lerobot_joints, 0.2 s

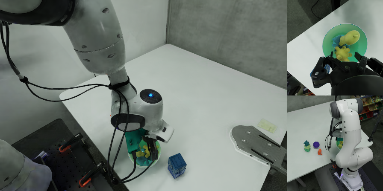R joints -12 35 -5 -139 22 173 -6, 424 -165 67, 0 0 -100, 52 86 -1, 87. Camera 179 -394 726, 50 53 -68, 72 -70 -2
{"j1.pos": -12.0, "j2.pos": 35.0, "j3.pos": -4.9, "j4.pos": -139.0, "j5.pos": 21.7, "j6.pos": 173.2, "j7.pos": -6.1, "grip.pos": 100}

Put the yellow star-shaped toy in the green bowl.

{"j1.pos": -11.9, "j2.pos": 34.6, "j3.pos": -5.0, "j4.pos": -139.5, "j5.pos": 21.7, "j6.pos": 173.2, "j7.pos": -6.1, "grip.pos": 99}
